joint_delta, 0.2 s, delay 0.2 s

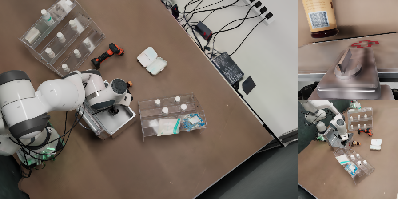R joints -62 13 50 -150 -1 145 -8, 361 -28 30, -21 21 -95, -7 -98 -20, 56. Camera 299 -515 1493, 18 25 -95, 82 -58 0

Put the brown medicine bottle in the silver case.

R435307592518713347355501
